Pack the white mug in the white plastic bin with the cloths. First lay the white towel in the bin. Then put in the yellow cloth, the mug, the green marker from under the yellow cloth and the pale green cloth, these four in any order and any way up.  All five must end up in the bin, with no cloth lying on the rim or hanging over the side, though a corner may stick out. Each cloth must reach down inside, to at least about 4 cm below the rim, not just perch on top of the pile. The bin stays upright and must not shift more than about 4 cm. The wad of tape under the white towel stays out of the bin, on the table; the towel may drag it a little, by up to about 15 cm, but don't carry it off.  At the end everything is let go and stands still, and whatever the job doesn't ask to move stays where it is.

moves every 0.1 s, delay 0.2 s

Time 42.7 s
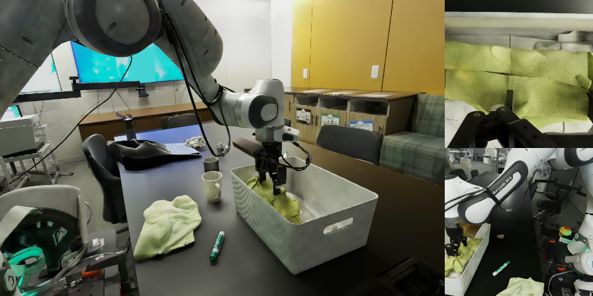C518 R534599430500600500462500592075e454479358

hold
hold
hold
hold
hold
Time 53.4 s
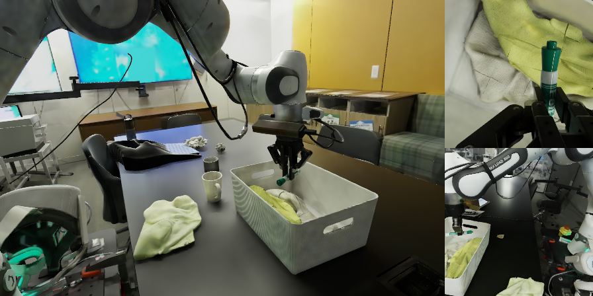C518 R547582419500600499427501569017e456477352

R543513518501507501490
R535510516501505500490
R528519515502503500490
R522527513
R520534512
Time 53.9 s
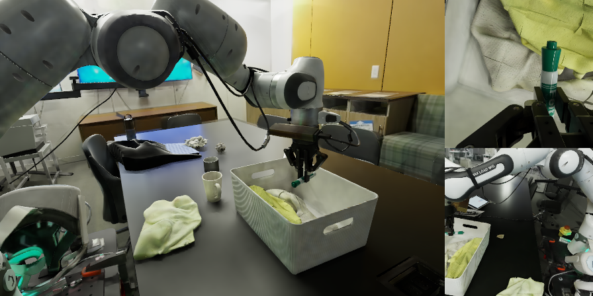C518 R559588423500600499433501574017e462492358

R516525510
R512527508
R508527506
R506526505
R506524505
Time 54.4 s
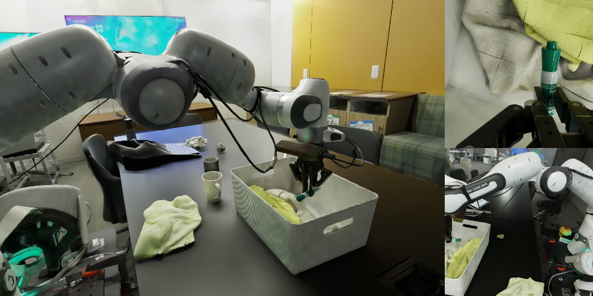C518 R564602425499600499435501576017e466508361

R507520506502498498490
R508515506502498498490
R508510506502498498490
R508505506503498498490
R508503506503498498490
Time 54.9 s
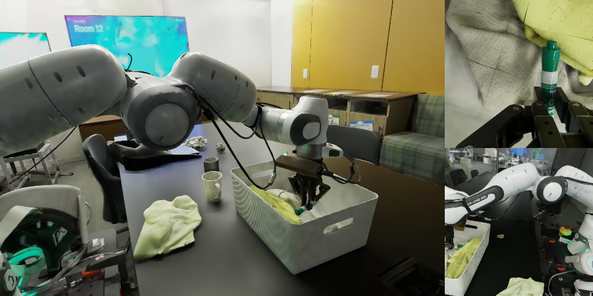C518 R563613424498600498435501576017e466516363

R508502505503498498490
R507502505503498498490
R507502505503498498490
R507501505502498499490
R506498505502497499523
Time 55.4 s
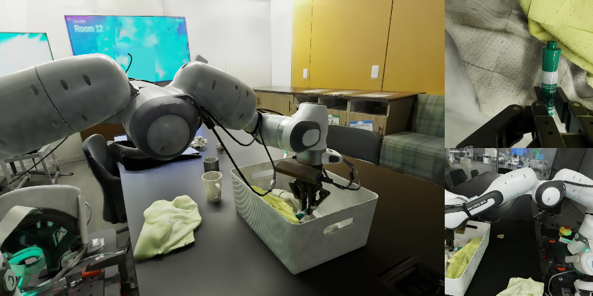C518 R564618425499600498435501576017e466520363

R505496505502497499523e500505501
R504493504502497499523
R504491503502497499515
R505491503502498500506
R504491503502498500500
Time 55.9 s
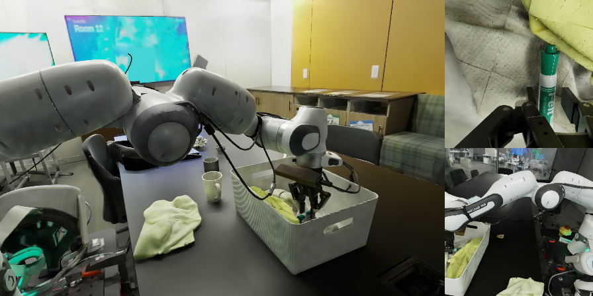C518 R564620425500600498435501576040e466523363

R503492503502498500500e500498499
R500495502
R498498501
R497499501
R497499501
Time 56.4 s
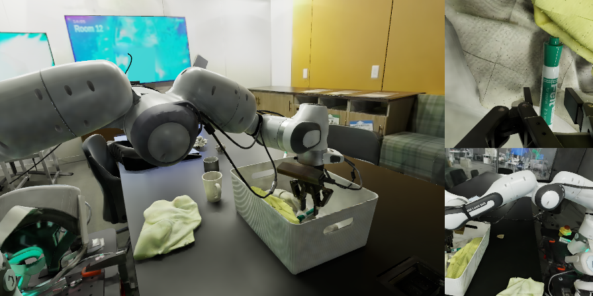C518 R566618426501600499434502575040e466523363

R497499501
R498499500
hold
hold
hold
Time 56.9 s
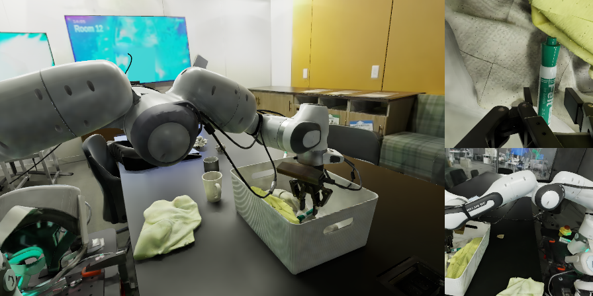C518 R565618426500600500434500575040e466523363

hold
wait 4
R498483501
R498466502500502500500
R496445502499503500500
R493431501498504500500
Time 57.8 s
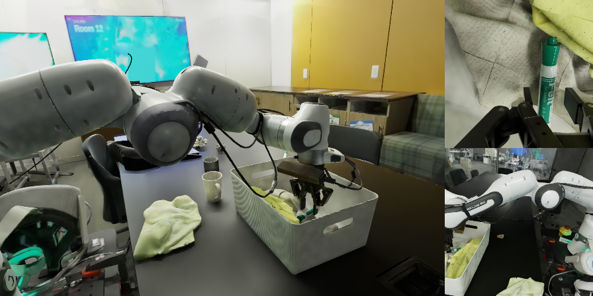C518 R566616426500600500434500575040e466521363

R487424500498506500500
R482424500497507500500
R467433503497508500500
R454441505496508500500
R444462507496507500500
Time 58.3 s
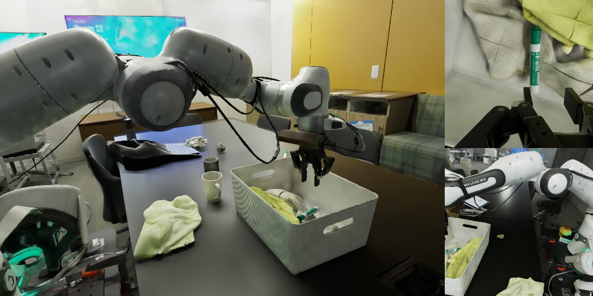C518 R566590429502600500436501577040e464506363

R440478506496507500500
R441490505497506500500
R457499500498505499500
R459502500498505498500
R458503502499505498500
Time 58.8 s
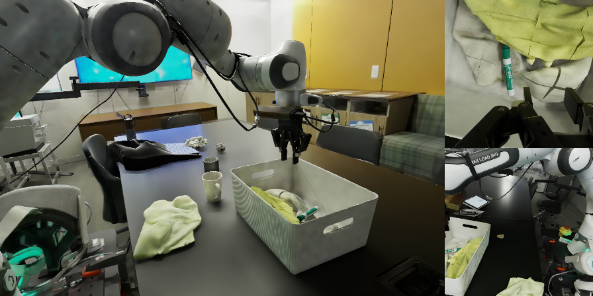C518 R549575434500600497441503581040e456485362

R453503505499505497500
R462502505500505497500
R460500505500505497500
R459500506500505497500
R455500508500505497500
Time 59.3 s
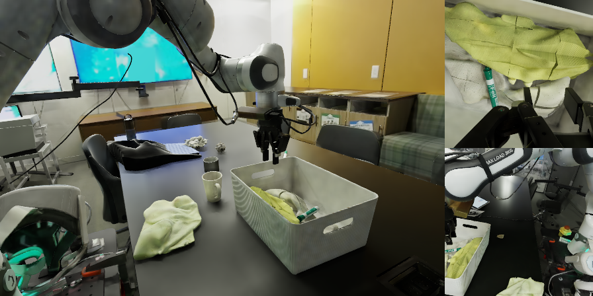C518 R534576437500600495444504583040e450475361

R464500506500504497500
R463500509500504496500
R462500510500504496500
R458501513500504496500
R467501510500504496500
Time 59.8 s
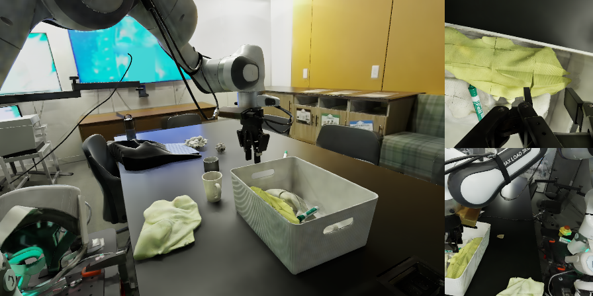C518 R520576440500600494446505584040e443469361

R467501514500504496500
R467501517500504496500
R464502521500504496500
R472502517500504496500
R474502521500504495500
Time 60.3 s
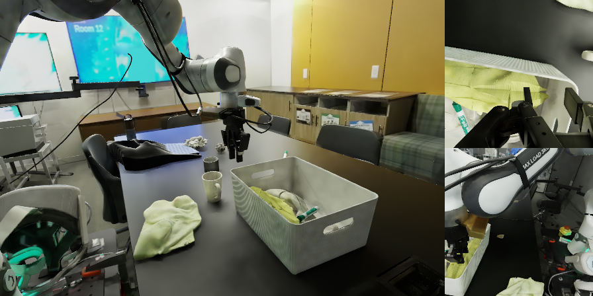C518 R506576446500600493449506586040e438465362

R476502525500504495500
R475503531500505495500
R482503526500504495500
R486505531499504495500
R490507537499504495500
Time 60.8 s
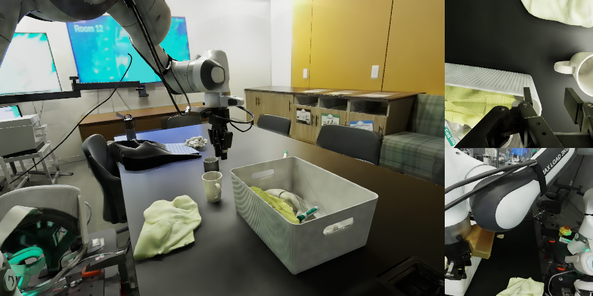C518 R494576455500600493452506588040e434465365

R491509544499504496500
R495510538499504496500
R496516540498504496510
R497521541498504496510
R496525545498505496508
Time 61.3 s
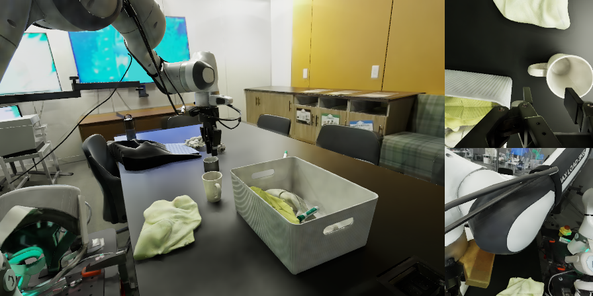C518 R486576466501600493455507589041e433468371

R500522537498504496500
R501529535498504496500
R503533532498504496500
R504536531498505496500
R504535528499504495500
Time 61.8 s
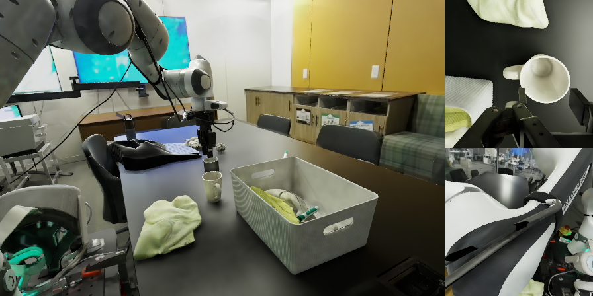C518 R481583477501600491458508590050e434477379

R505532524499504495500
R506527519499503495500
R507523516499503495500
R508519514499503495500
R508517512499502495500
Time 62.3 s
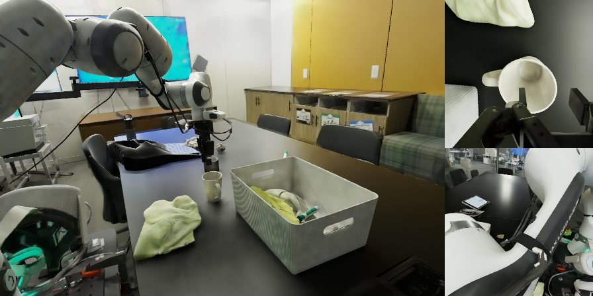C518 R479593483500600490460509591050e434487385

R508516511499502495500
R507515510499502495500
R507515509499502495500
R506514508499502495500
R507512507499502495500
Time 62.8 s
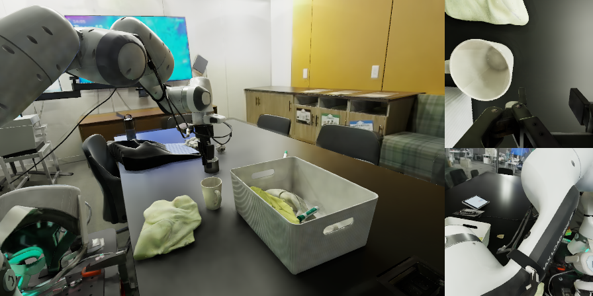C518 R479597486500599490461509592050e434491387

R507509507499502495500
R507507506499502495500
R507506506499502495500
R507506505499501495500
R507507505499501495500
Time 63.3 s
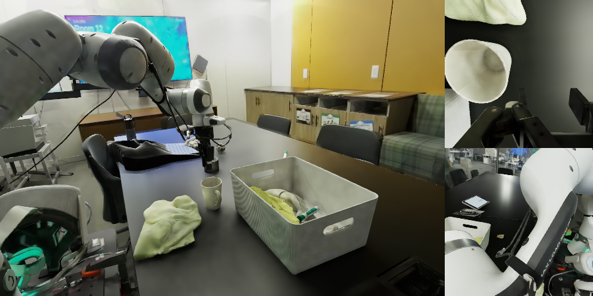C518 R479599486501599490462510592050e434493388

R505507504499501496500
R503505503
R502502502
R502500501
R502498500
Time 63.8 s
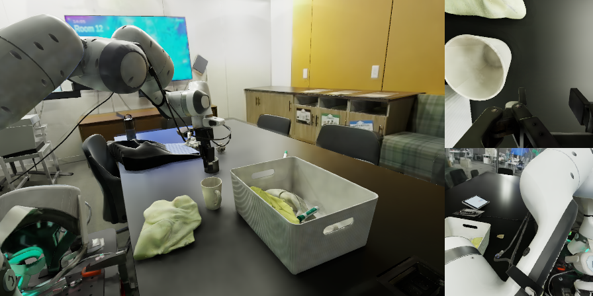C518 R480600487505599489464512592050e434495390

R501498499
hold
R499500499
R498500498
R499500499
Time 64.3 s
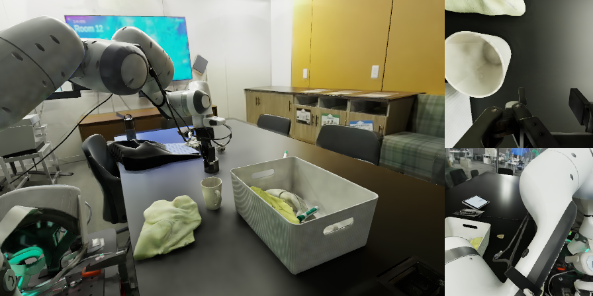C518 R481600488505599489464512592050e434495389

R499500499
R499500499
hold
R498501484
R497502470
R497501457
R497498448
R497509457
R495522469
R494532482
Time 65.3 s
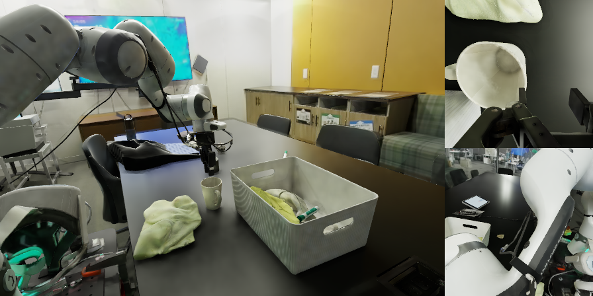C518 R481603479504599488464513592050e435490387

R495525491
R497515496
R500505500502500499460
R501500501502501499460
R502499502502501499460
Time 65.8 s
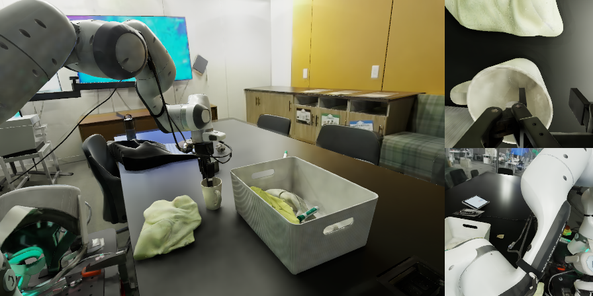C518 R479611473503599487463513592049e436488385

R502499502502501499462
R502499501502500499471
R501500499501500499481
R500500498501500500490
R499499498500500500494
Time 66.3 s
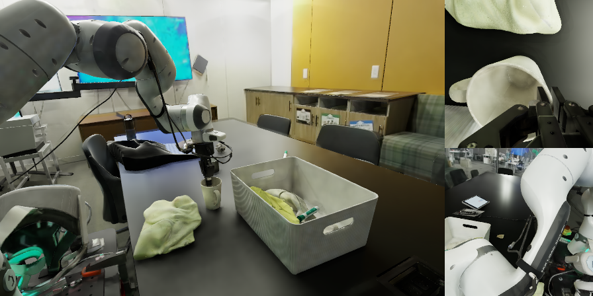C518 R480611474504599488463512592008e436488385

R499499498500500500494
R499500498500500500494
R499500498
R499500498
hold
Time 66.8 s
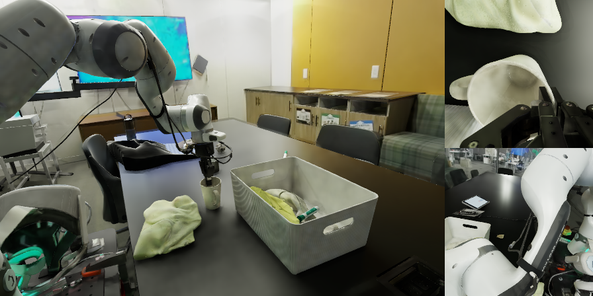C518 R480611473505599489463512592006e436487384

hold
R499484499
R499467499
R500445500500499500494
R499425500500498501494
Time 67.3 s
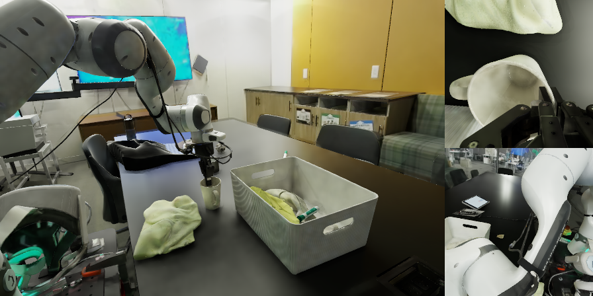C518 R480611473505599489463512592006e436486384

R498413499499493501494
R496409498499488502494
R496411495499484502494
R496415493499481503494
R502426478499479503494
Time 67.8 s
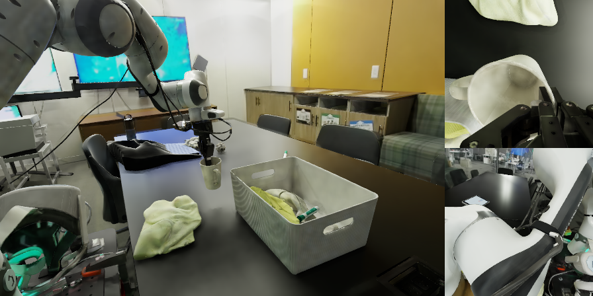C518 R481587474508599490458513590006e433476378

R508436465500478503494
R512457454500480504494
R513473449500482504494
R512484450500484504494
R505490468501488503494
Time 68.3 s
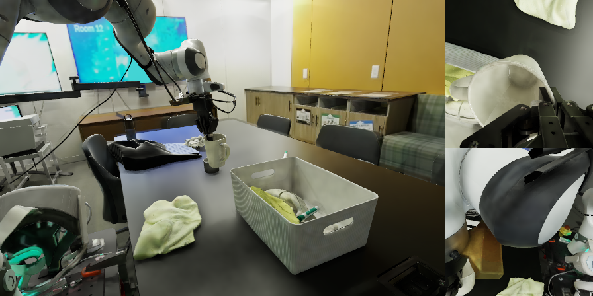C518 R486565464510599490439514578006e429464368

R508491473502488503494
R512490475503487502494
R518489472504485502494
R515488480504489502494
R519487480503489502494
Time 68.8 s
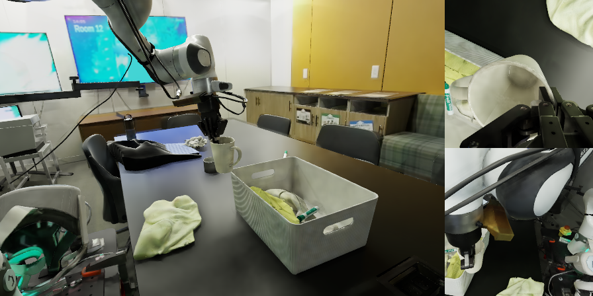C518 R492565449510599489428515567006e428457359

R522487481503488502494
R528487479504487502494
R522487486504490502494
R526487486504491501494
R529487486503490501494
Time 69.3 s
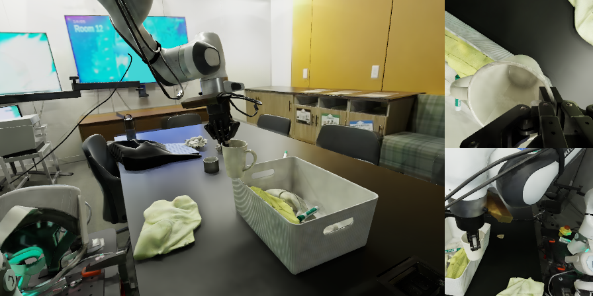C518 R501565437510599490420514558006e428454354

R535487485503489501494
R528487490504491501494
R532487491504491501494
R534488491504490501494
R540488489504489501494
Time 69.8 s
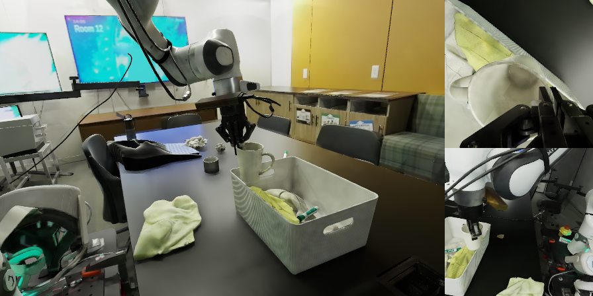C518 R512564427511599491414514549006e430454350

R533488495504491501494
R537488496504491501494
R540489497504489501494
R546490496504488501494
R540492501504491501494
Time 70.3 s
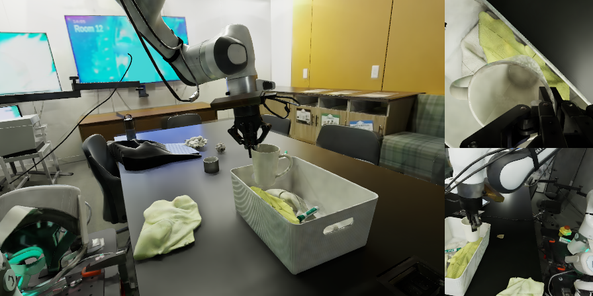C518 R521564419511599492410514541006e432454347

R543493500504490501494
R545493499505489501494
R550492496505488501494
R542492500505491501494
R545494499504490501494
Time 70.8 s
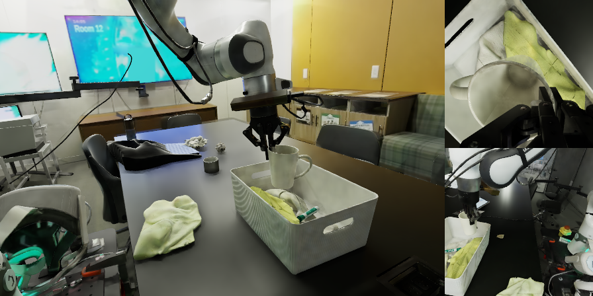C518 R532563412512599493406513531006e436456346

R546496498504488501494
R550497496504487501494
R542497499504490501494
R540506500504491501494
R539515501504491501494
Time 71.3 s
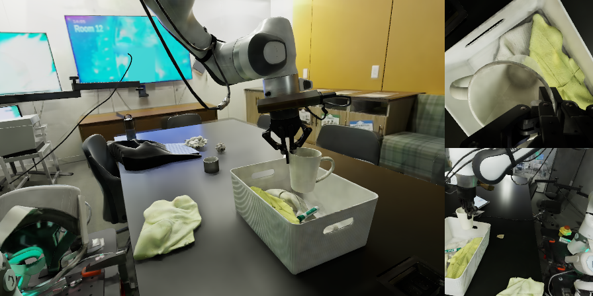C518 R546565403512599494403513519006e443460344

R540522501504490501494
R536531503504493500494
R532537506504495500494
R526541509504496499494
R522528511503497499494e518523511
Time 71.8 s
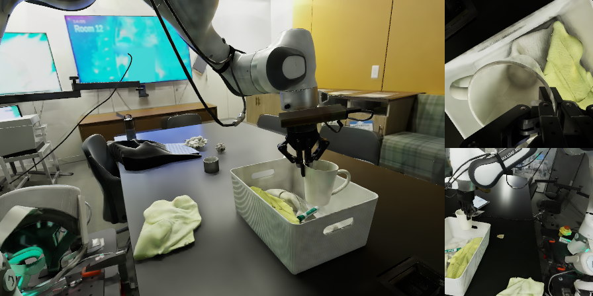C518 R553573399511599496401511512006e449465344

R521527511503497498494e516523511
R520526511502497498494
R518526513503498498494
R517526514502498498494
R517522513502498498494
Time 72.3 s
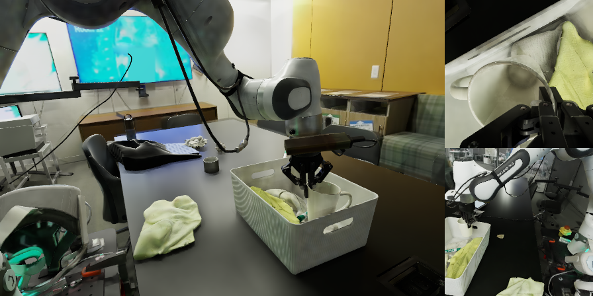C518 R554588398510599497401510511006e455472345

R517517512502498498494
R518512512502498497494
R519508511502498497494
R519505511501498497494
R519504510501498497494
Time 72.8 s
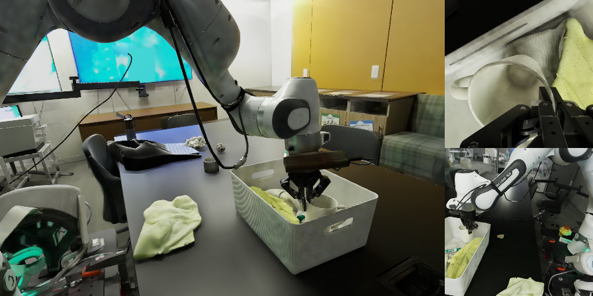C518 R554599399509600498401509511006e458476346

R519504511501498497494
R519505511501498497494
R518504510501498497494
R518503510501498497536
R517502510501498498536
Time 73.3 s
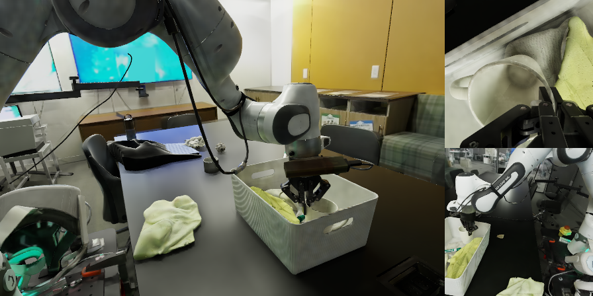C518 R554601399509600498401509511006e459478347

R517502510500498498535
R516502509500498498526
R515503509500498498517
R513502507500498498508
R511500505
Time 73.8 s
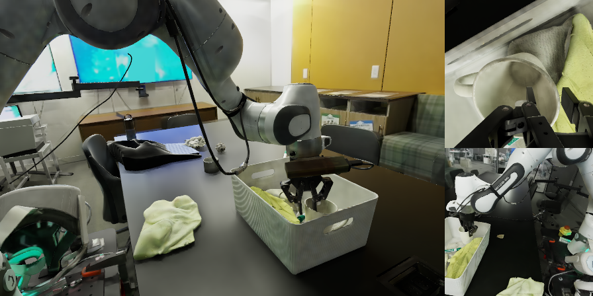C518 R556601400510599499401510510038e459479347

R509498503
R506496501
R502497500
R499498499
R498499499
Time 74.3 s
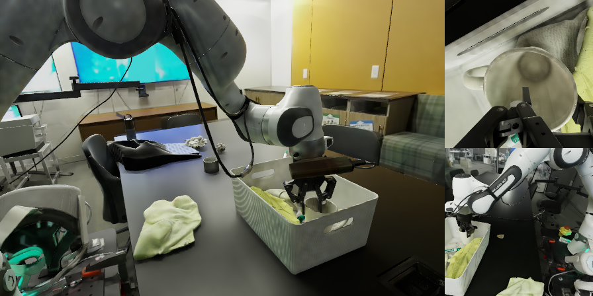C518 R559602402512599499401512509042e460481349

R497499499
R497499499
R497499499
R497499499
R497499499
R497499499
R497499499
R497499499
R497499499
R497499499
R498499499
R498498499
R499498500
R499498500
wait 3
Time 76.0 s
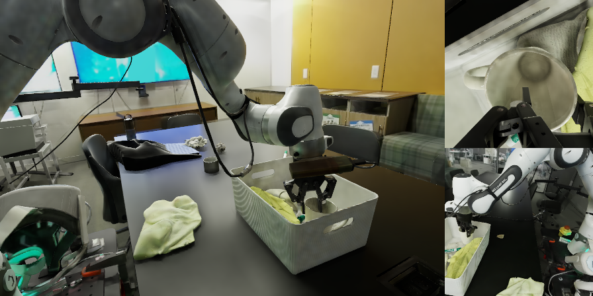C518 R559602402512599499401512509042e460481349

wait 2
R498483501501505501500
R496466501501510501500
R488446503502517501500
R479432506502521502500
R460436511503525502500
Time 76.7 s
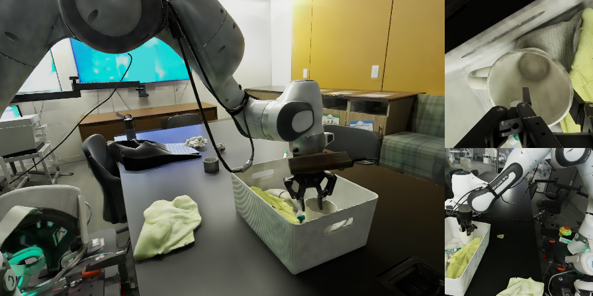C518 R559597401512599498402512514042e458478348

R445445513503526503500
R438467513503524503500
R439484510502520502500
R443495507502518502500
R459500503502513501500
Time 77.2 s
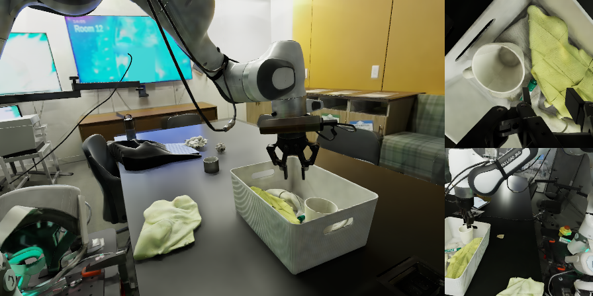C518 R545576406509600497409510540042e447465348

R463500505503513500500
R463499507504513500500
R459499510504514500500
R467498510504511499500
R465498511504512499500
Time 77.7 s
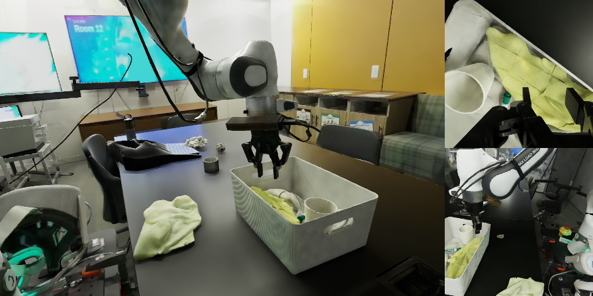C518 R527576408506600495417508555042e437457347

R463498512504513499500
R458498513504514499500
R467498512504511499500
R465497512505511499500
R464497513505513500500
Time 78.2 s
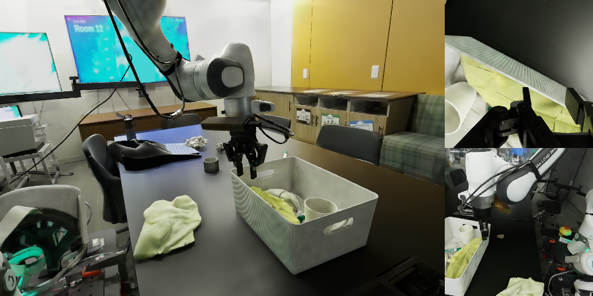C518 R512576411505600494425508566042e430453347

R459497514505514500500
R467497513504511500500
R465499514504512500500
R464501515505513500500
R459504517505515500500
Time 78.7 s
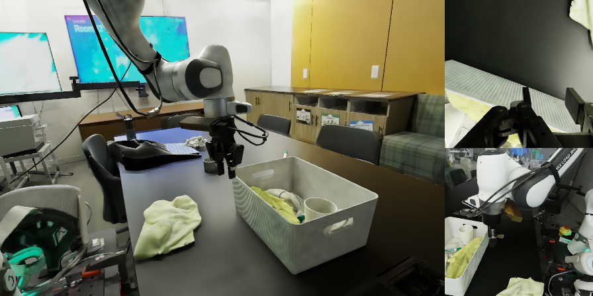C518 R498576414504600494434507575042e423449346

R468503515505512500500
R467507515504512500528
R467511515504514500528
R463515516505516500525
R471512515505513500516
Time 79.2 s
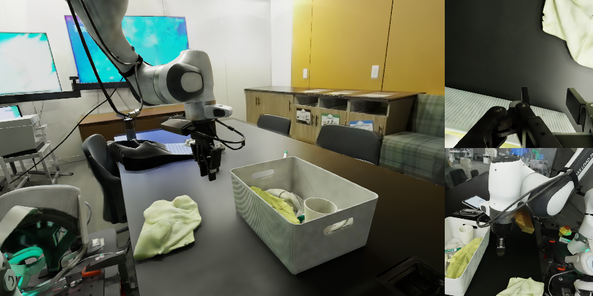C518 R483579417503600495447506585053e417447345

R472517514505513500507
R473521514504514500500
R471527515504516500500
R478523515504513500500
R481529516504512501500
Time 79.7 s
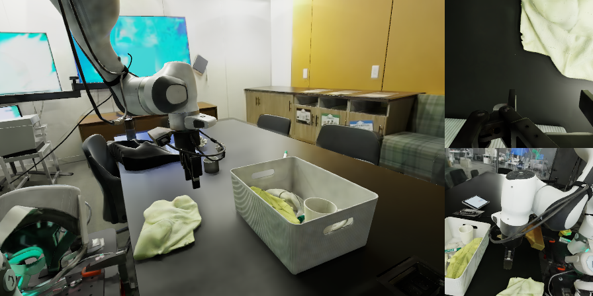C518 R471586419502600496460505592070e416447346

R485533516504512501500
R486536516504512500500
R488536516503511500500
R491532515502510500500
R496527514502508500500
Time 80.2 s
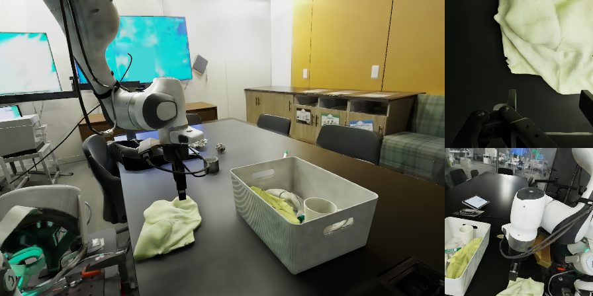C518 R462595421501600498475503597070e417449350

R500523513503507499500
R502519513503505499500
R503517512502504499500
R503515511502504499500
R503514512502504499500
